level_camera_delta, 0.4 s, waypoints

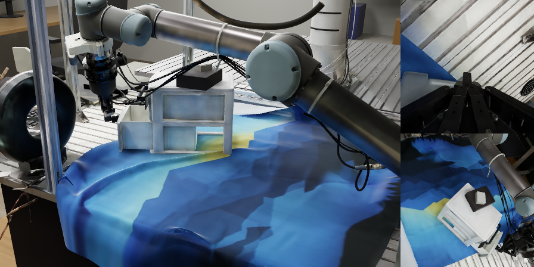R -275 484 1328, -2 92 40, -39 -37 84, 0. Camera 564, 0 37 93, 100 -1 0

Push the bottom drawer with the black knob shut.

R524502498503516498499
